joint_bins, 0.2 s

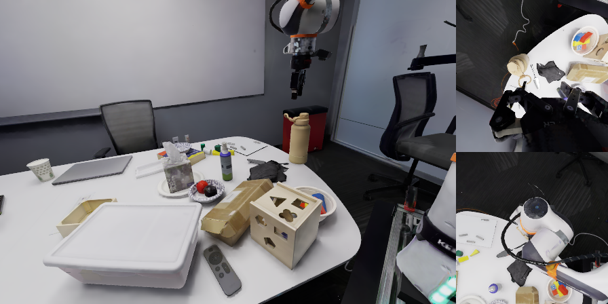R joints -9 3 -26 -112 4 117 -50, 481 -321 348, 4 0 -100, -22 98 -1, 87. Camera 129 444 478, 66 -63 -41, -71 -70 -8

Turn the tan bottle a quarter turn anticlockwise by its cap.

121 142 126 141 134 126 114 255
